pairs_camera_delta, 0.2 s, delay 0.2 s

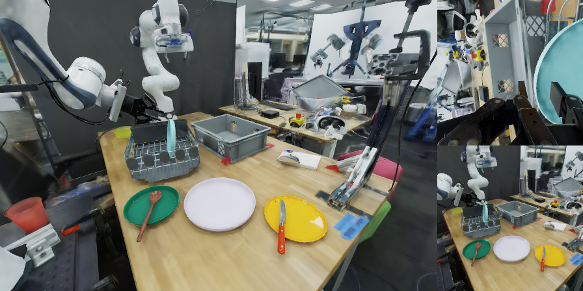R -265 -135 784, 85 27 46, -41 88 23, 32. Camera 447, -5 -90 -43

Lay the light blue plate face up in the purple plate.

position x=+37 y=+16 z=+30 rotation rx=-0.4 ry=-0.5 rz=+1.2 grip=+1
